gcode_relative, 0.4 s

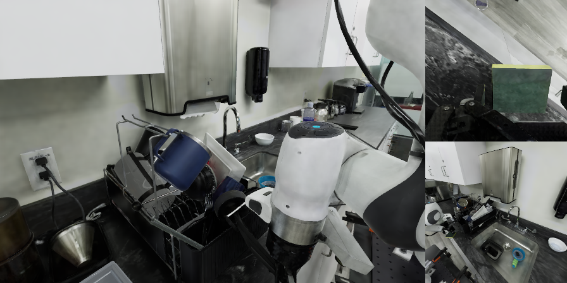R 307 254 43, 7 3 -100, -46 89 -1, 87. Camera 241 564 472, 54 -77 -34, -82 -57 -1

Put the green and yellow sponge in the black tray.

G91 G1 X0.7 Y0.2 Z-12.0 A0.0 B0.0 C0.0 S87.8
